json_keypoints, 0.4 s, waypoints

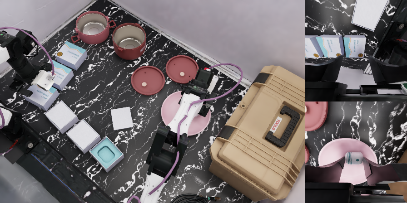R 523 -170 29, 43 8 -90, 18 -98 0, 61. L 169 340 110, 6 -30 -95, -98 -20 0, 91. Camera -17 -356 1131, 37 27 -89, 63 -77 3
{"right": {"points": [471.9, -179.7, 137.0, 515.9, -130.5, 28.9, 530.6, -209.8, 28.9]}, "left": {"points": [161.1, 375.9, 224.0, 114.1, 328.9, 109.7, 223.0, 351.0, 109.8]}}

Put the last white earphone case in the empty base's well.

{"right": {"points": [455.1, -173.1, 195.3, 500.7, -127.1, 87.5, 513.4, -201.1, 87.5]}, "left": {"points": [161.3, 375.9, 224.0, 113.5, 328.8, 109.7, 223.5, 351.0, 109.7]}}
